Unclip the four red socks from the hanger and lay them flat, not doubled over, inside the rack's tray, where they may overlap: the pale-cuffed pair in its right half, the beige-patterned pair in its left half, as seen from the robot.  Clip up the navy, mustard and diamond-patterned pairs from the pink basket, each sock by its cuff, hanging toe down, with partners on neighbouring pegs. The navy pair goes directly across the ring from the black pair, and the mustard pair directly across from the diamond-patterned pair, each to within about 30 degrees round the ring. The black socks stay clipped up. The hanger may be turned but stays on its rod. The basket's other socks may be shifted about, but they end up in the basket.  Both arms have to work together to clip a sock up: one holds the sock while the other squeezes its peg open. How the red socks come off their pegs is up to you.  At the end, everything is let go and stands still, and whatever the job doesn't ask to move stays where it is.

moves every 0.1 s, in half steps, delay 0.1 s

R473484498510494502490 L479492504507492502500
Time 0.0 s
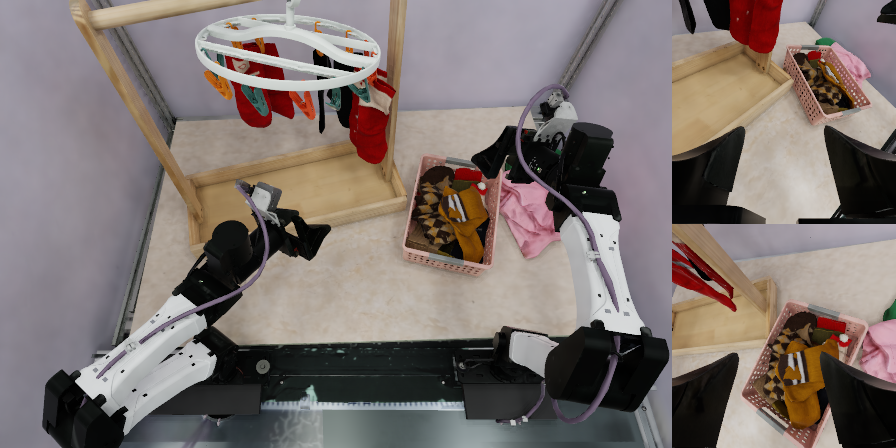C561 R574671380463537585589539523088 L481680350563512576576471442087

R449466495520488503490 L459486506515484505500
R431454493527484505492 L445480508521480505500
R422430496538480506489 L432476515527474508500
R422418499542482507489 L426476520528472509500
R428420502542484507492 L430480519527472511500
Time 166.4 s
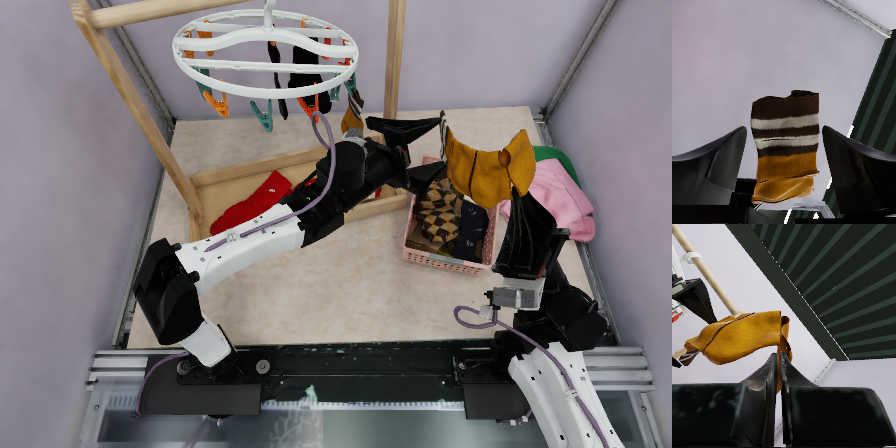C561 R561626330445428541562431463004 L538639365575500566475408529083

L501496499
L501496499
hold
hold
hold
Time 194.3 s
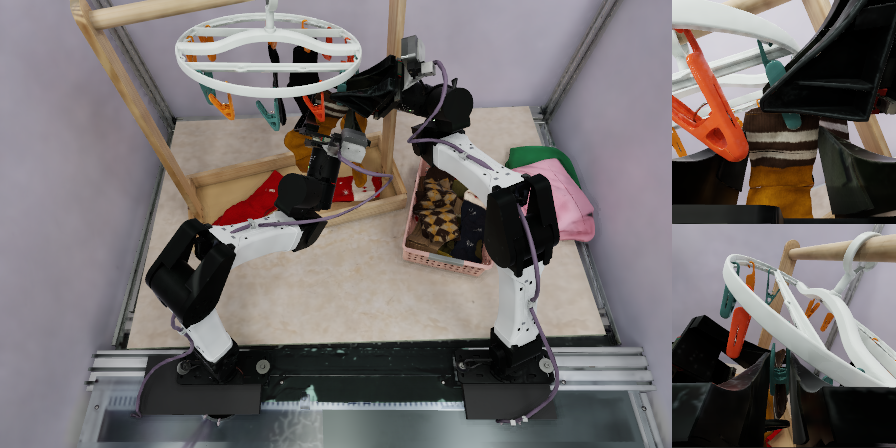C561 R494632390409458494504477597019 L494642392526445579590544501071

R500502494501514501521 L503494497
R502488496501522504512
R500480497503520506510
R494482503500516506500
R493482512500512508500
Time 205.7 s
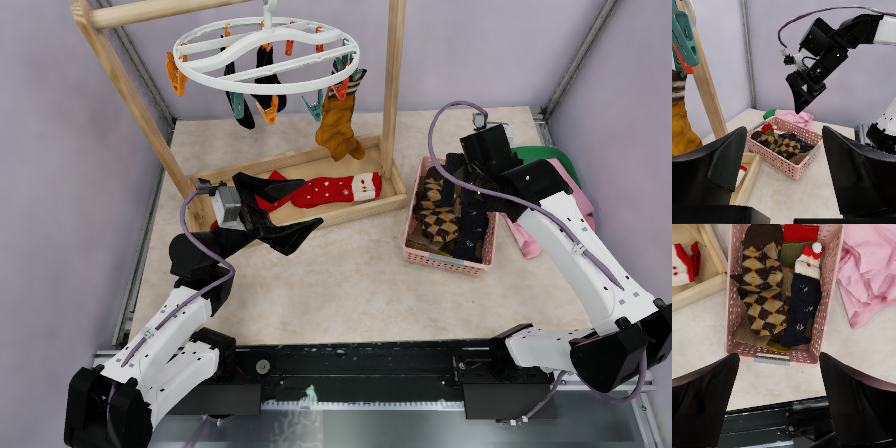C561 R563681360508577563599501487086 L483650341584459535539501408083

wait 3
R507510513493484496492
R517520527489470491492
R524532540483456488484
R521540546479446487490
R513540546478438488484
R508536547479434489490
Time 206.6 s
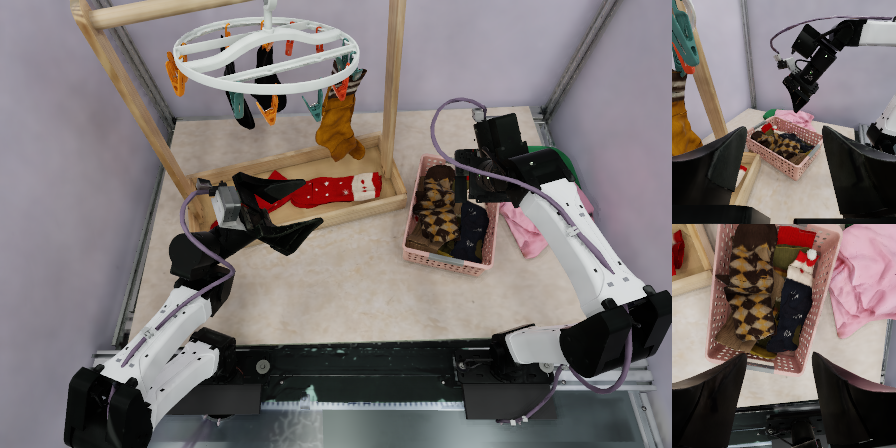C561 R569685367504583556600494503068 L483650341584459535539501408083

R508534544480434491484
R510536543480434491490
R511536541480434491484
R513538540479434489490
R514540533476434489488
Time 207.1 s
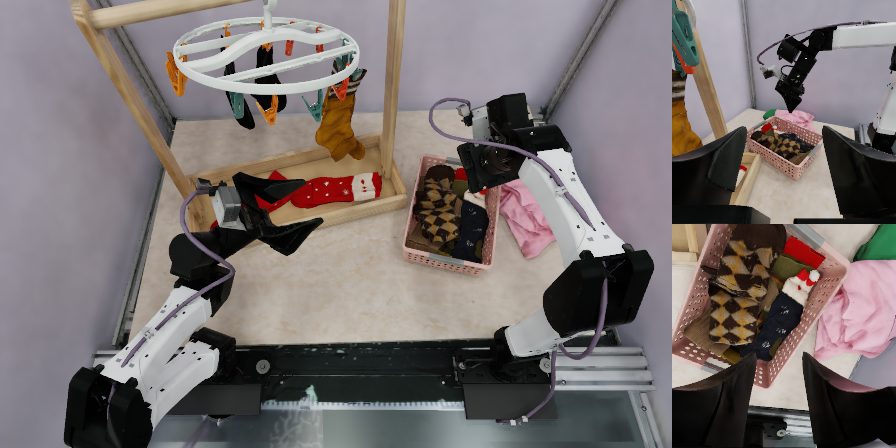C561 R574690377494587548594489531047 L483650341584459535539501408083

R515542527473434489494
R516544523473434489500
R518546522472436491500
R518546519471436489500
R518544519469436490500
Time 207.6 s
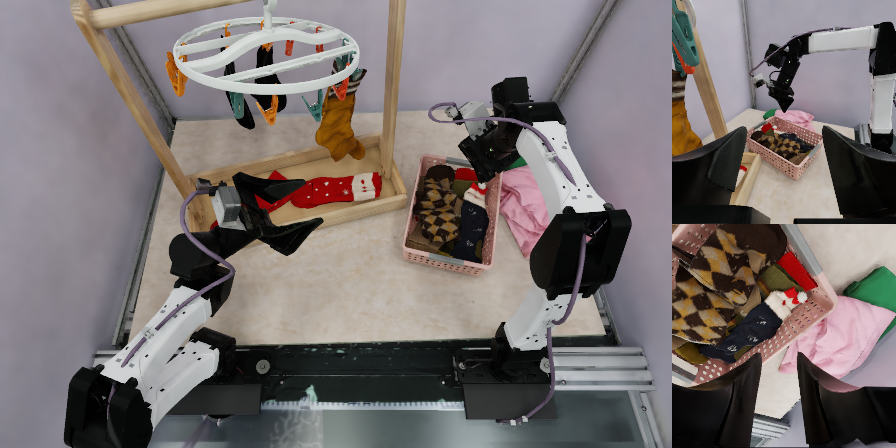C561 R580697389489593535576485563039 L483650341584459535539501408083

R518546516469438490500
R518546513468438492500
R520546509465438492500
R518546508465438492500
R517550503465440492500
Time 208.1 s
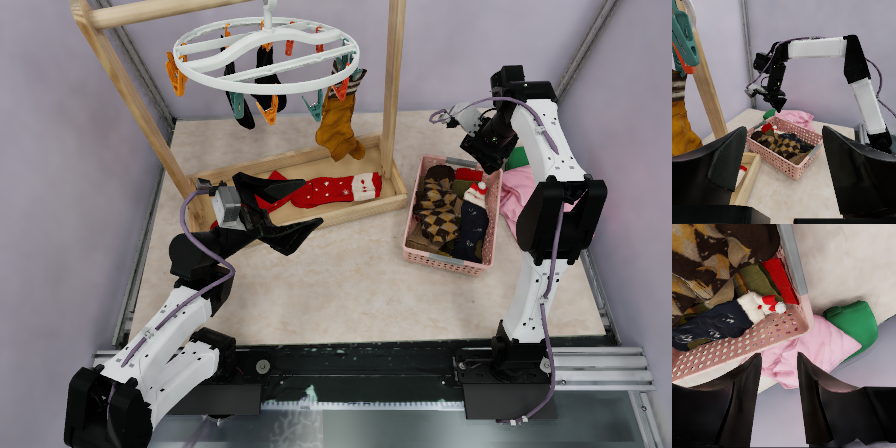C561 R586703400489597521550487585039 L483650341584459535539501408083

R517552498462440492500
R513562485468456495500
R508566473473470498500
R503568459476484501500
R500560465483490502500
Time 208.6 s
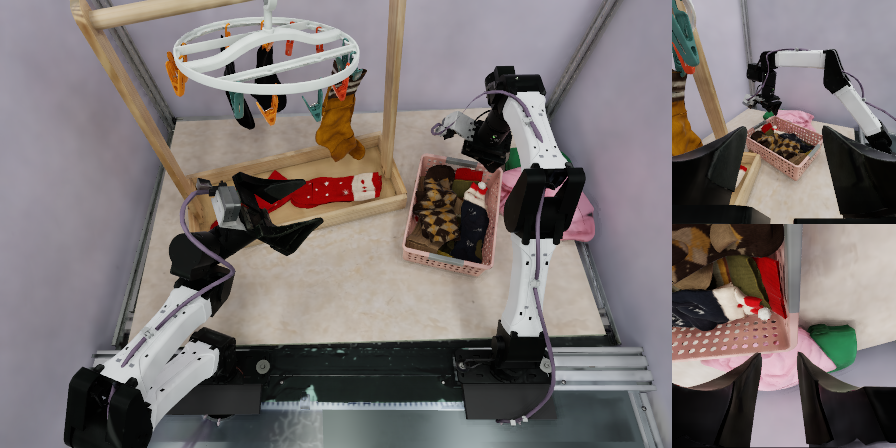C561 R588711404491599508530495595039 L483650341584459535539501408083

R498546477490494504500
R498536480493494504500
R496526481494496505500
R496524479494496505500
R496530479491496505500
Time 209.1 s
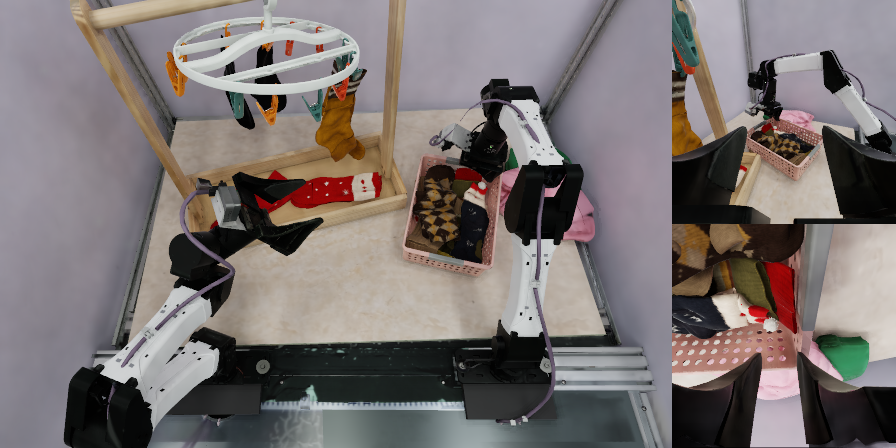C561 R588718403492599506528497596038 L483650341584459535539501408083

R496536479491496505500
R496542479490496504500
R496540479490496504500
R496540479489496505500
R496540479489496505500
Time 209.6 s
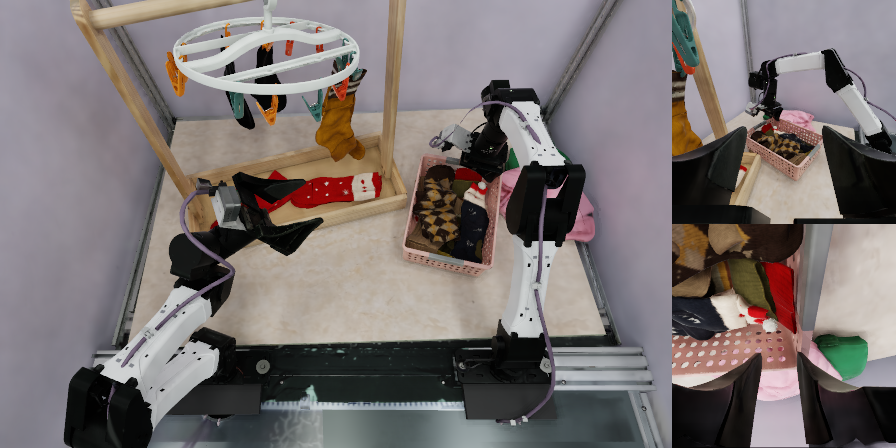C561 R588718403492599507528495596038 L483650341584459535539501408083

R496540479489496505500
R496540479489496505500
R496540479486496505500
R496540479486496505500
R496540479486496505500
R496540479486496505500
R496540479486496505500
R496540479487496507500
R496540479486496505500
R496540479486496505500
R500500500500500500500
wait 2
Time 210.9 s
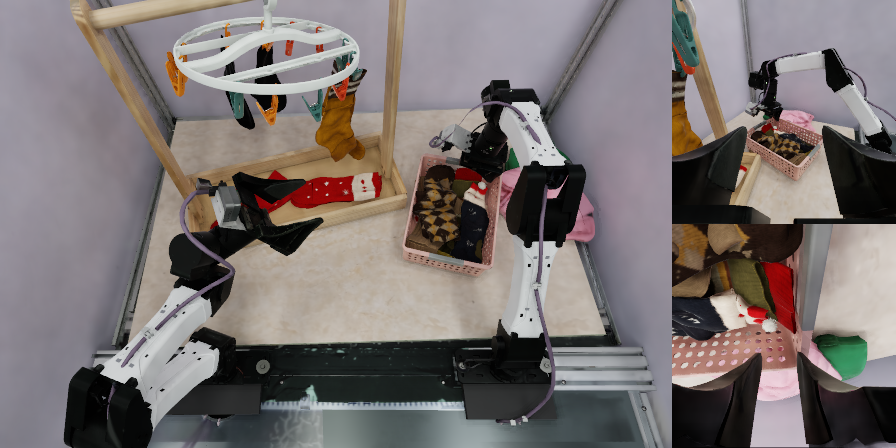C561 R589718403492599508528494596038 L483649341584459535539501408083

R497502494
R495504489494498503500
R495504486494498503500
R495506486493500504500
R495506486493500504500
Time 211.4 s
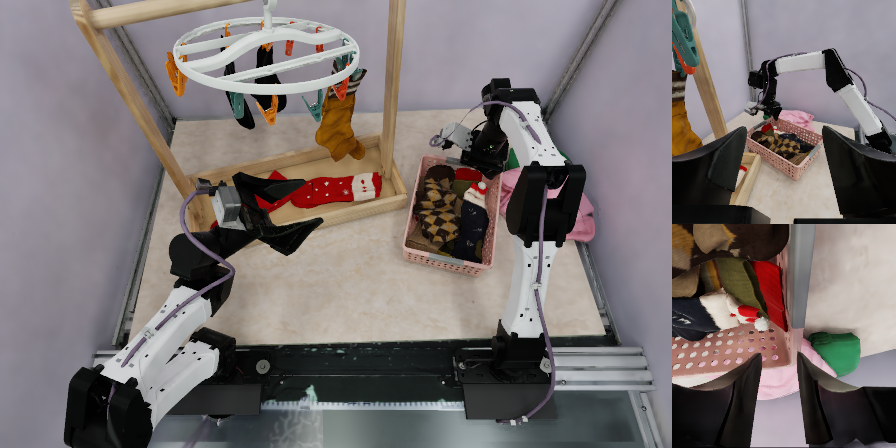C561 R589717405493599511528492596038 L483649341584459535539501408083

R491506470486498508500
R487504460481496509500
R486504458480496511500
R490510469484496509500
R494516481490496507500
